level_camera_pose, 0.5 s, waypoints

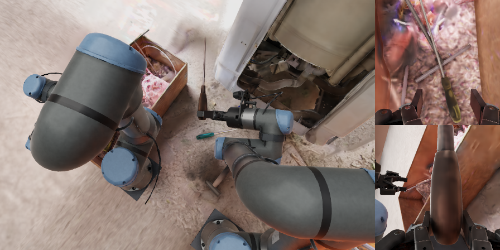R 58 886 276, -82 51 25, 56 81 18, 39. L -377 977 311, 31 95 3, 72 -21 -66, 61. Camera 1232, 0 97 25, 100 0 0
R515722319418551525556581518039 L406744328531595503572479434061

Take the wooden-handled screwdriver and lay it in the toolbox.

R515722319418551525556581517000 L440730347527596501489505401060
